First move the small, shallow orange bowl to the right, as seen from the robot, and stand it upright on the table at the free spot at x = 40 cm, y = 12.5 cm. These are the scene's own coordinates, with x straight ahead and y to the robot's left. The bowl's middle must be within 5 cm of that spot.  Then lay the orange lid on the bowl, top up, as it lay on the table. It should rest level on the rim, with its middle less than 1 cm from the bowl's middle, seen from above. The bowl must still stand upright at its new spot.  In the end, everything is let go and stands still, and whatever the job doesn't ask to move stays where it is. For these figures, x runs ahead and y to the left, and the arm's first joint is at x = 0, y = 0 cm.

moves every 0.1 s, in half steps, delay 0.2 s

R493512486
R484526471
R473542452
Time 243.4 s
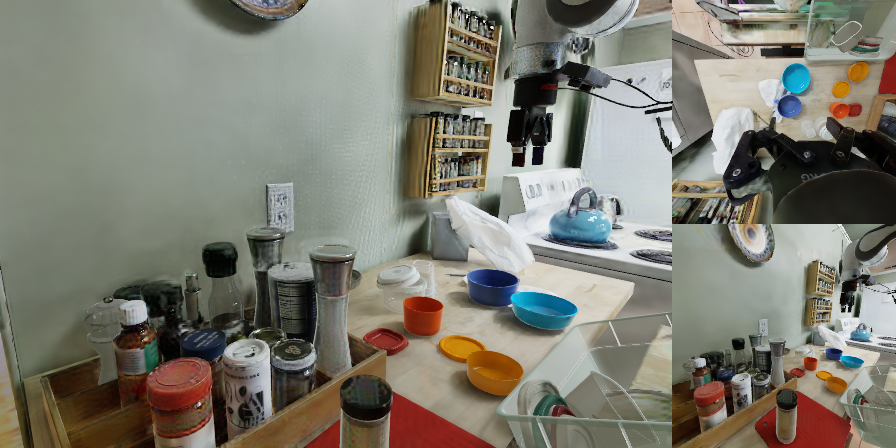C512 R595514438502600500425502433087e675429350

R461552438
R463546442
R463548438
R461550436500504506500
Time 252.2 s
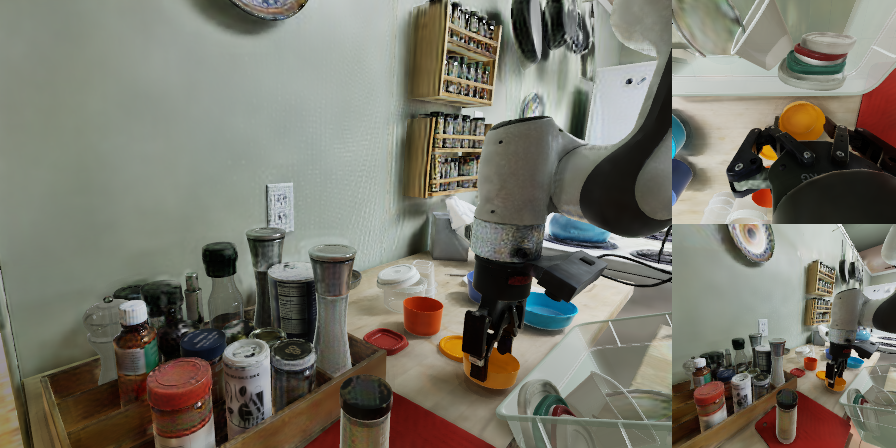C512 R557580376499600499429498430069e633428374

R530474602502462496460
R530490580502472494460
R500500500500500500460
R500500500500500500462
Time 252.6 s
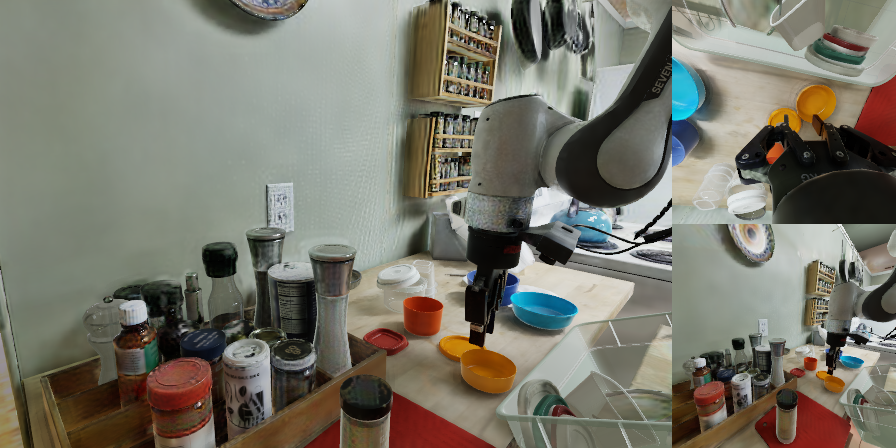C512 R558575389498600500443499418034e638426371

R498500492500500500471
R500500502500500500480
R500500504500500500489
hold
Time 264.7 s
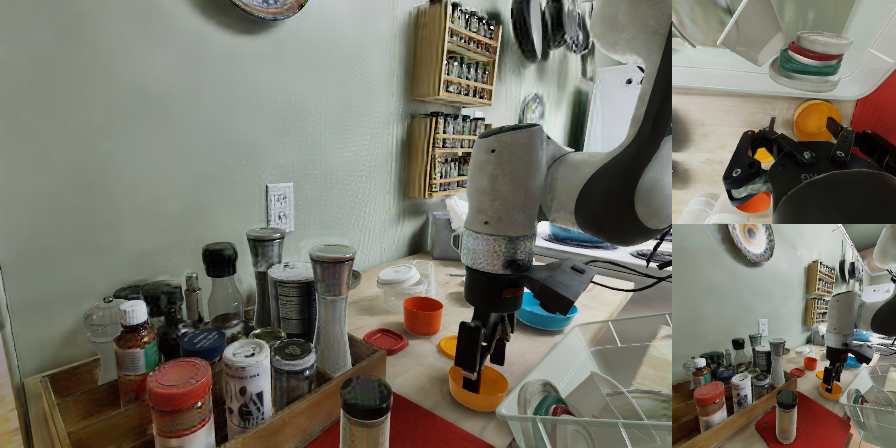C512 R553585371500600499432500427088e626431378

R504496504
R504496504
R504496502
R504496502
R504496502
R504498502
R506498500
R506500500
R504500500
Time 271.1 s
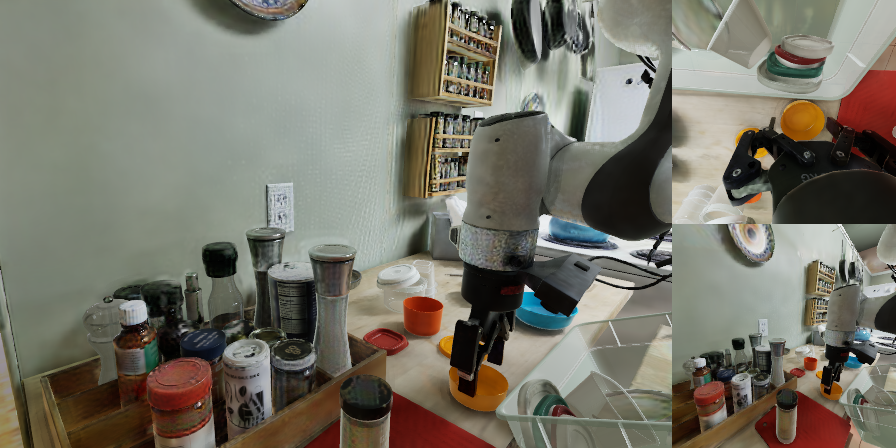C512 R550582367500600502431501427088e626430376

R496520496
R494516496
R494514496
R494512496
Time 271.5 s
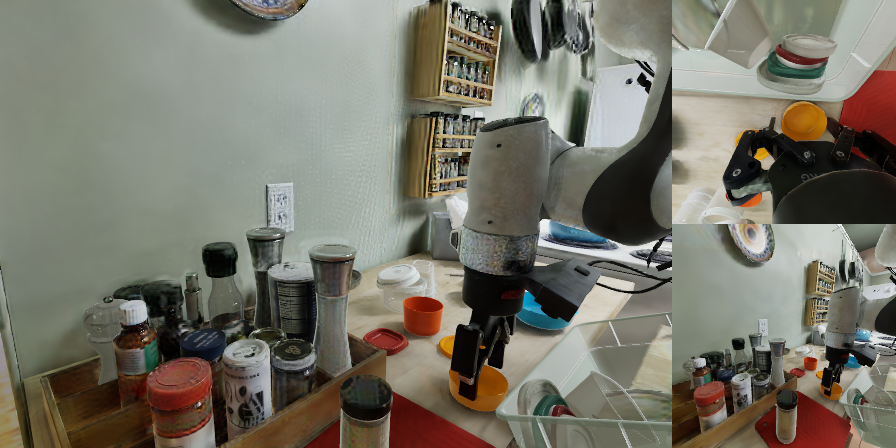C512 R551584367500600501431501427088e625431377

R494512496
R494512498
R494508498
R492504498
R492500498
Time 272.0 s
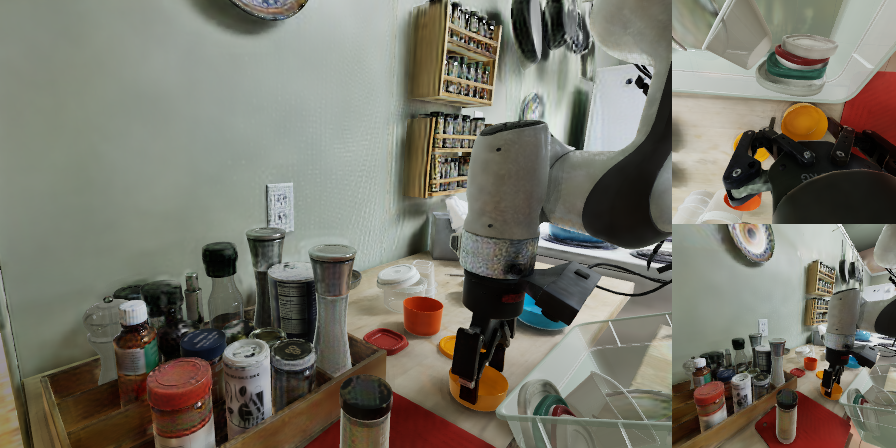C512 R551585366500600500431500427088e624431378

R494498500
hold
hold
hold
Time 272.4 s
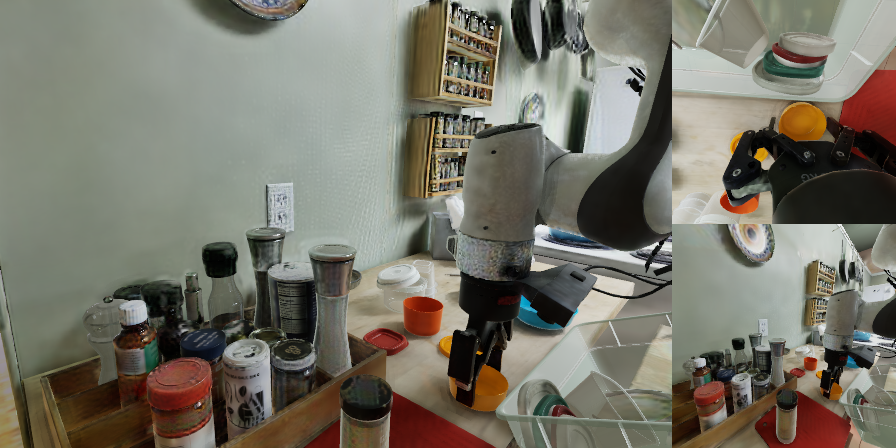C512 R550585366500600500431500427088e623432378

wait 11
R504500502500500500460
R504500502500500500460
R504500502500500500460
R504500502500500500460
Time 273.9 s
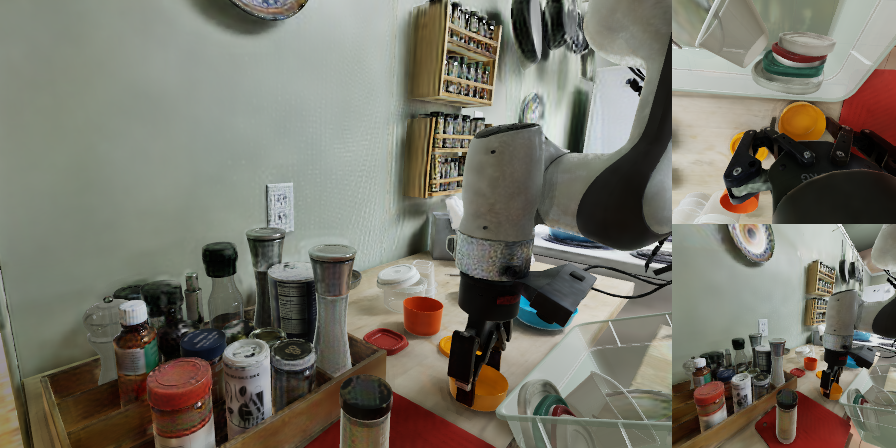C512 R550585366500600500431500427076e623432378

R504500502500500500460
R504500500500500500460
hold
hold
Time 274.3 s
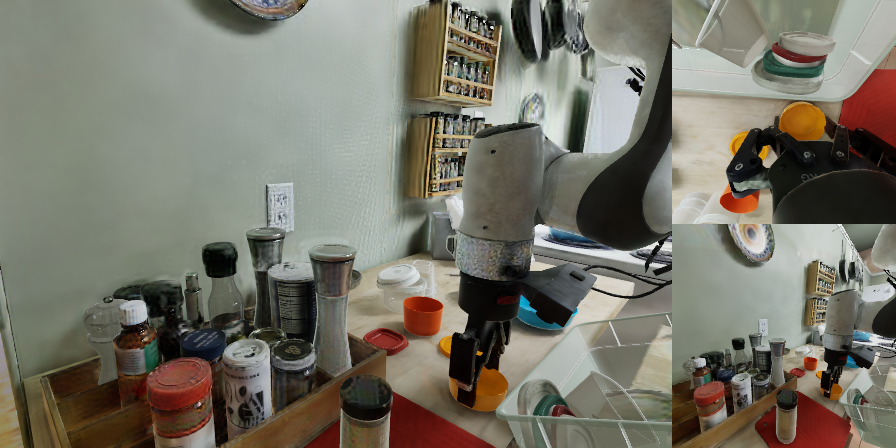C512 R550585366500600500431500427076e623432378

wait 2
R500484504
R496470508
R497448526500490500490
R498430542500480500490
R508440565500474500490
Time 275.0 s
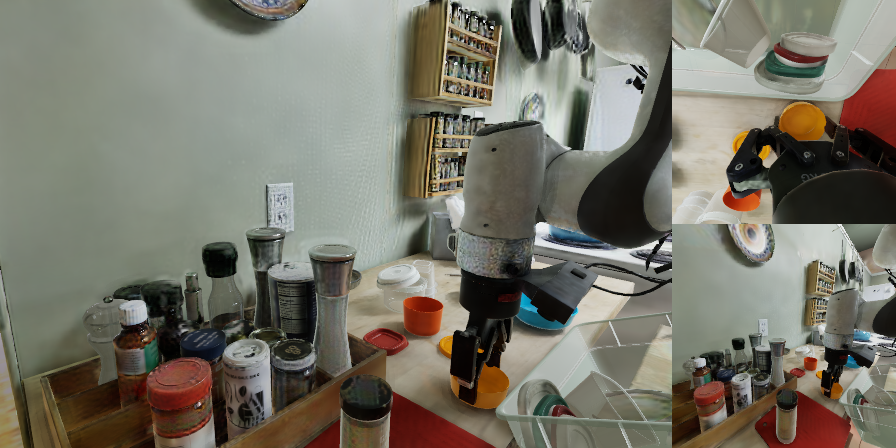C512 R550583367500600500432500427076e626431377

R520456579500472500490
R529474588498472500490
R523486561498480500490
R523492563498480502490
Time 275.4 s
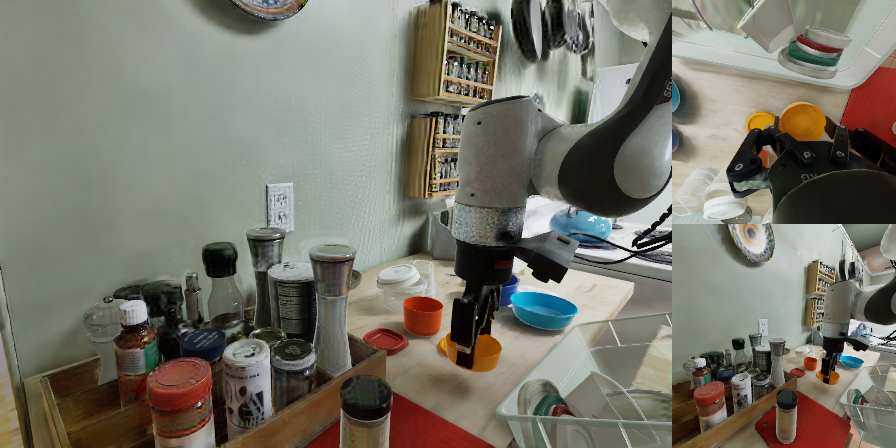C512 R552576379501600501443501418076e633428374

R522494567498476502490
R526494582498474502490
R516494565498480502490
R516494567498480502490
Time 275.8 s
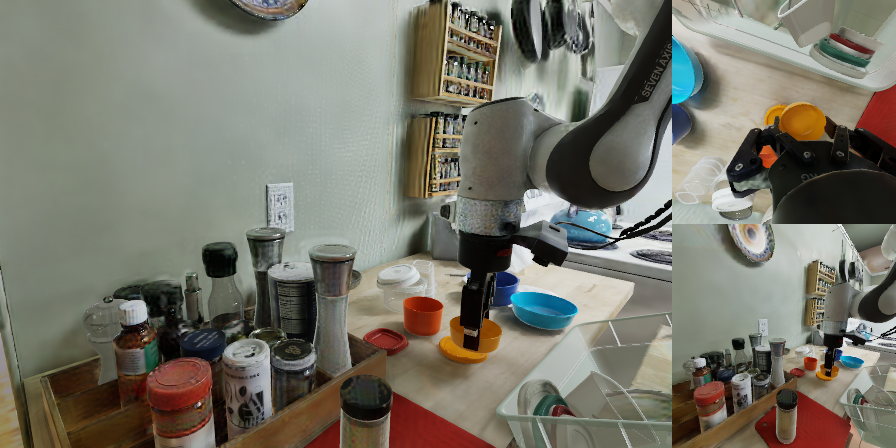C512 R556576388501600501452502412076e635427374

R516494569496478504490
R522494581496474504490
R514494565498480504490
R516496569498480504490
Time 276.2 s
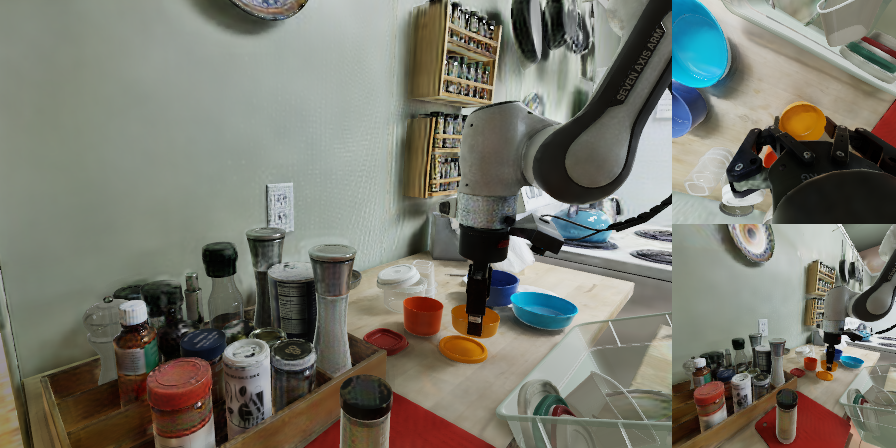C512 R560576399502600501461501408076e637427375

R516496571498478504490
R521496583498474504490
R514496567498480504490
R512504565498480504490
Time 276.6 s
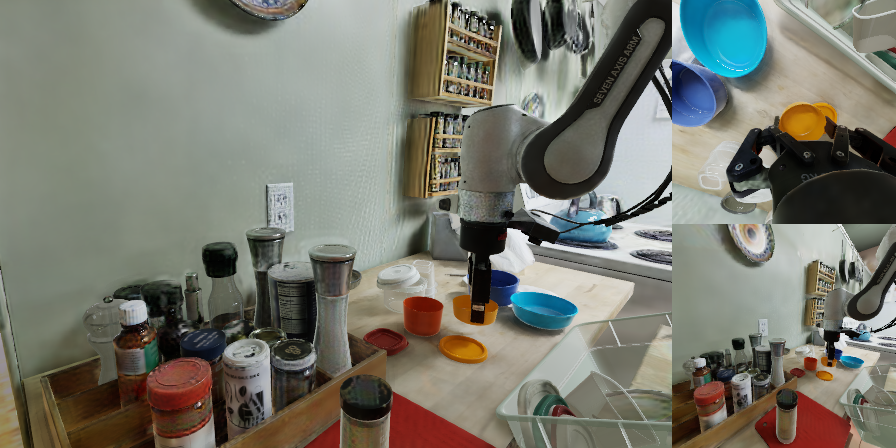C512 R564576409502600501472501404076e638427377

R509512559498480504490
R507518558498480504490
R501520552498482504490
R494530542500488504490
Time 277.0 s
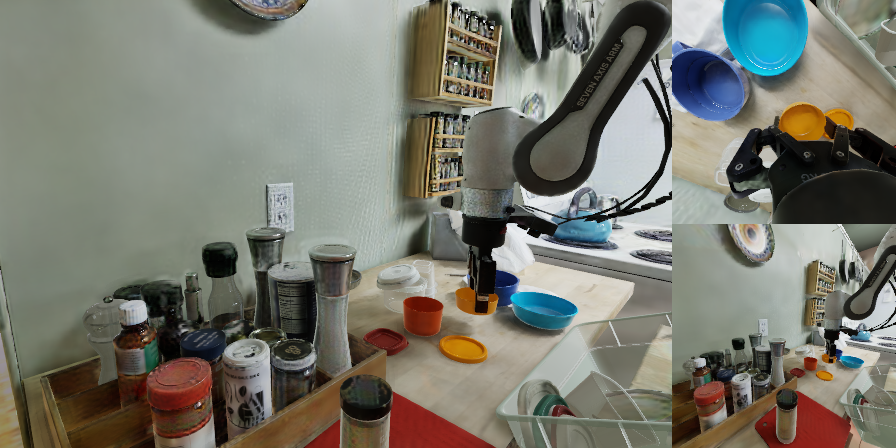C512 R568576418502600500481501402076e638427379

R486536531500492504490
R483540525500494506490
R479538521500496506490
R479536523500496506490
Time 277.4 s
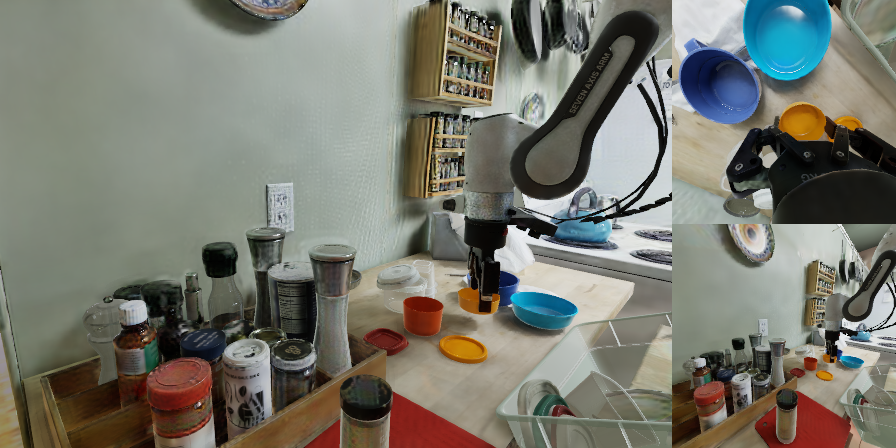C512 R571579421502600500485501401076e637427382

R479530521
R479528521
R477528519
R477526519
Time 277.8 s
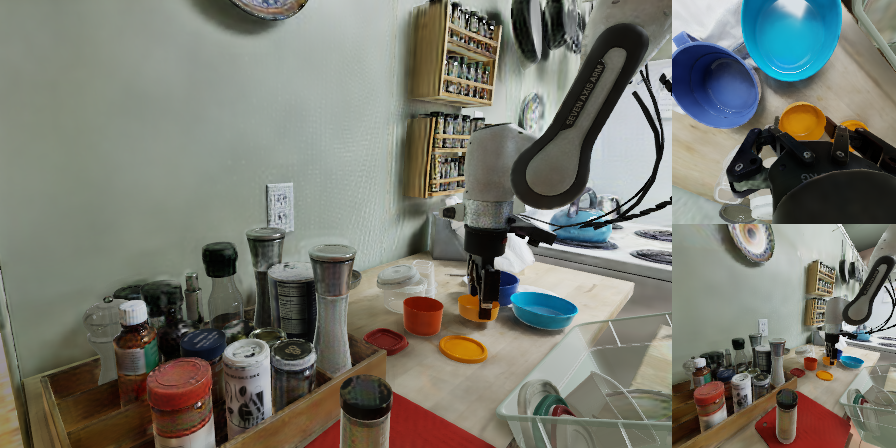C512 R571582422502600500486500401076e635429385

R477522517
R477518517
R477514517
R477510517
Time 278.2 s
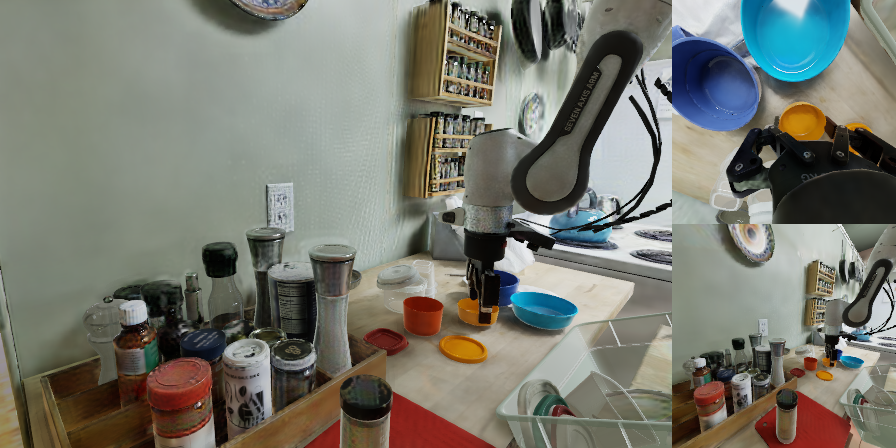C512 R571584422502600500487500401076e634429387

R477510517
R477510515
R481510513
R487510509
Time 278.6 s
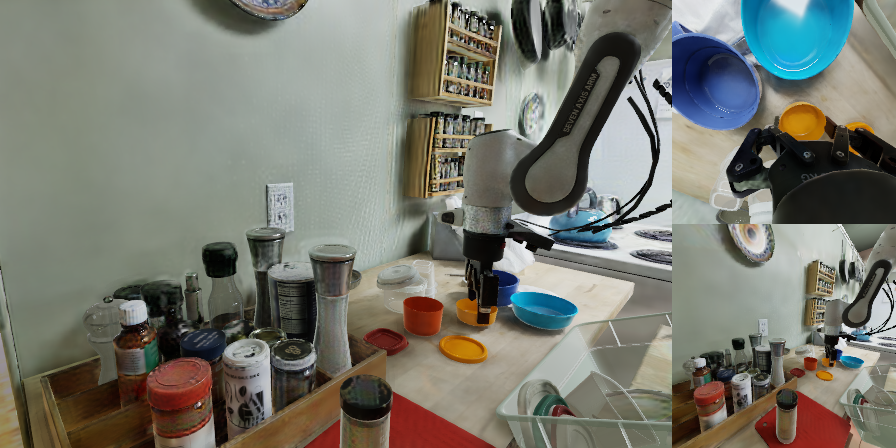C512 R569584423501600500487500401076e633430388

R492506504
R496502502
hold
hold
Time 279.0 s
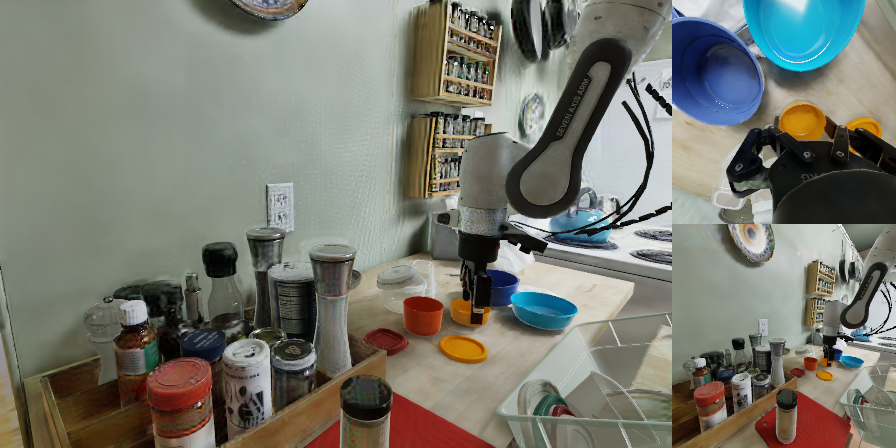C512 R568585424500600500486500401076e632431390

R502502496
R502502496500500500514
R502502496500500500512
R502502496500500500512
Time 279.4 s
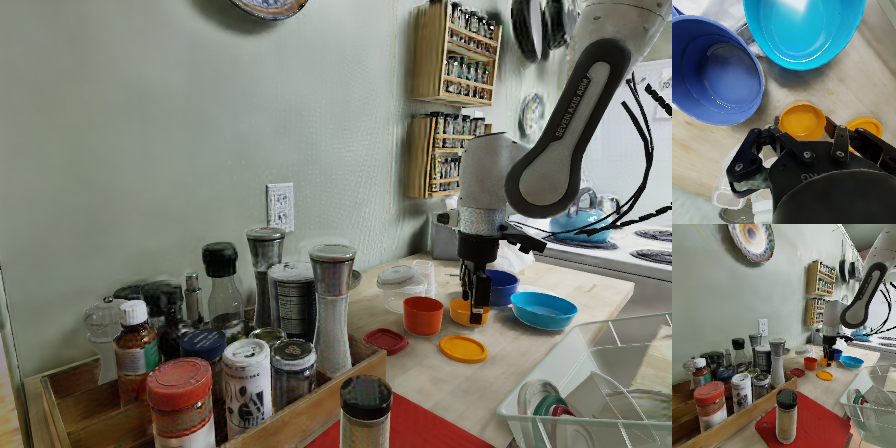C512 R568585424500600500486500401076e631431390

R502500498500500500506
R500496500
R500492500
R500492500
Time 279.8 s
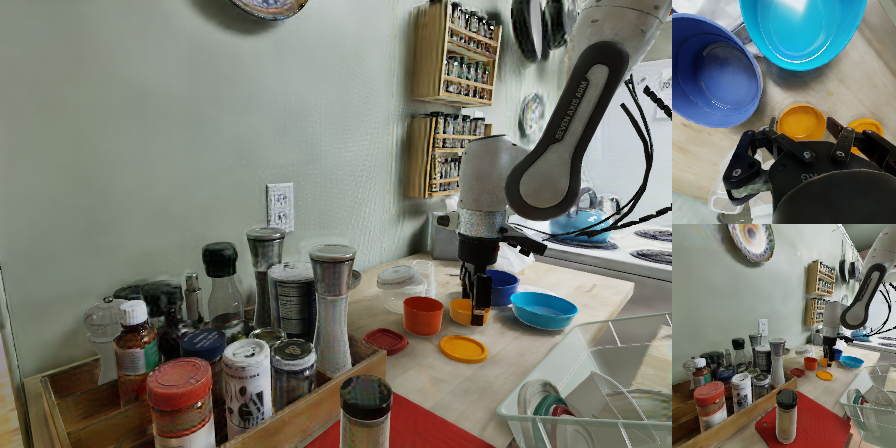C512 R568586424500600500486500401088e631431390

R500492500
R500492500
R500492500
R500492500
R502494500
R502496498
R504488496
R504478496
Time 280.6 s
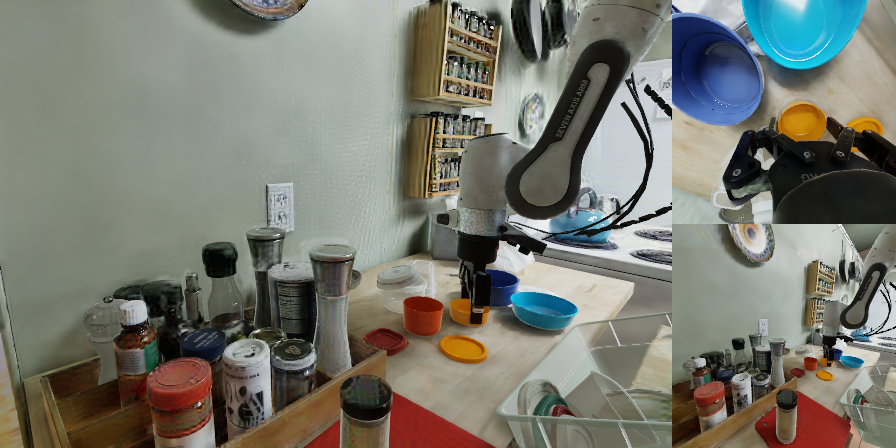C512 R568585425499600500486500401088e632431390

R503454490
R503434482
R494436456
R486444433
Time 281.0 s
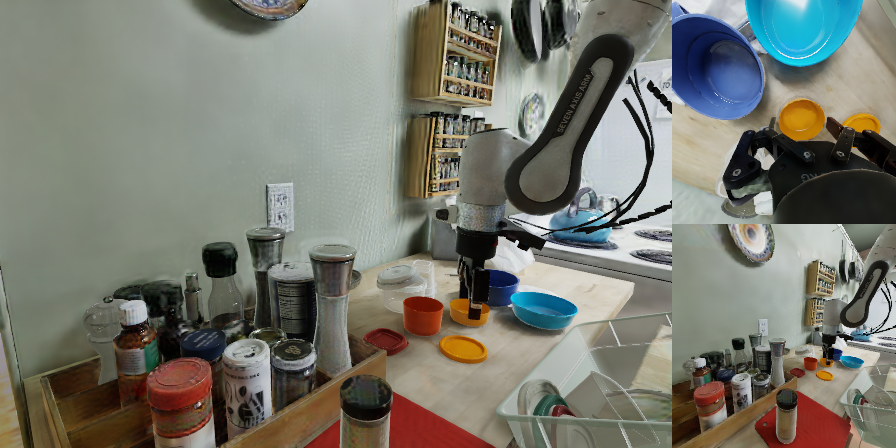C512 R566581424499600501485501401088e634429386

R484462421
R479480409
R475490404496502496500
R473498402494502496500
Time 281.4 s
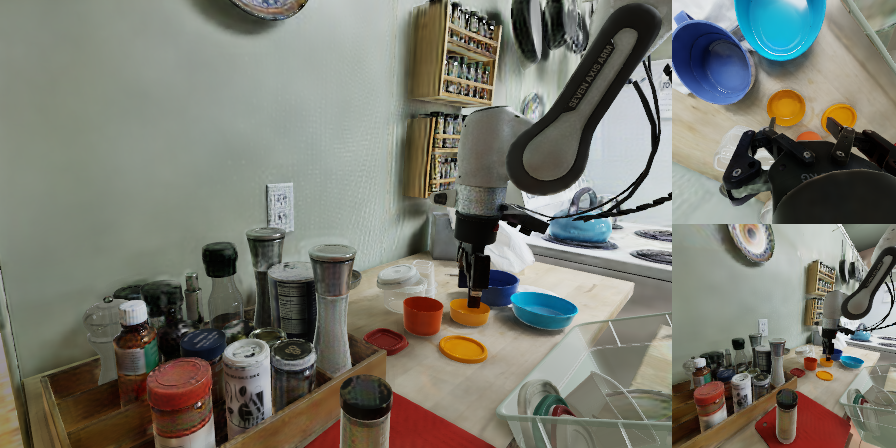C512 R562574416498600502487502401088e637427379

R482500425494504496500
R484506435494504498500
R485510445496504498500
R485514447496502498500
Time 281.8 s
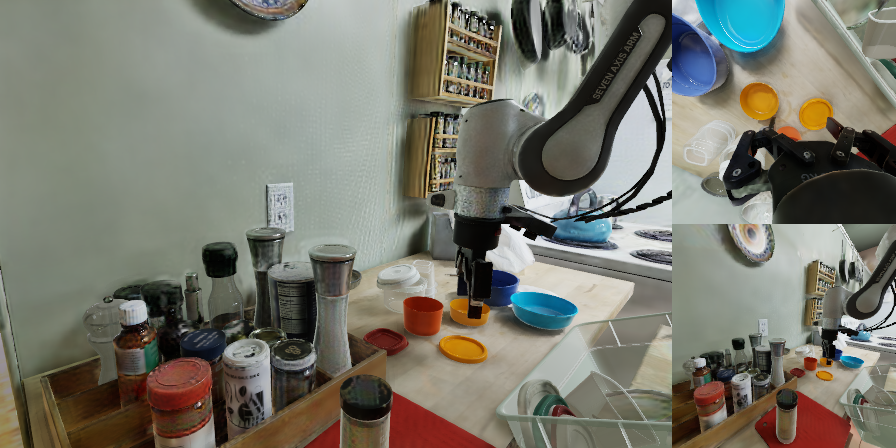C512 R558574405499600502487502401088e637427376

R483516449
R486518457
R490524471
R491528481
